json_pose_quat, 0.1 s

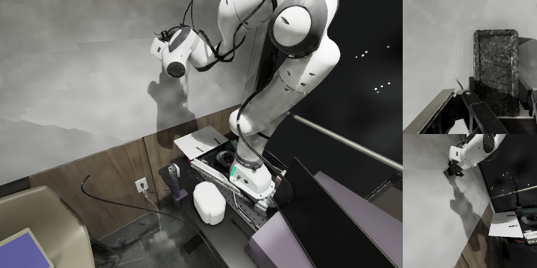R 574 70 589, 91 -38 14, 2 -30 -95, 50. Camera -309 501 732, 64 -47 -61, -59 -81 0
{"arm": {"position": [0.574, 0.070, 0.589], "rotation": [0.327, -0.435, 0.492, -0.680], "gripper": 0.050}}

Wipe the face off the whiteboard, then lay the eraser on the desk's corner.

{"arm": {"position": [0.581, 0.083, 0.586], "rotation": [0.325, -0.436, 0.491, -0.681], "gripper": 0.010}}
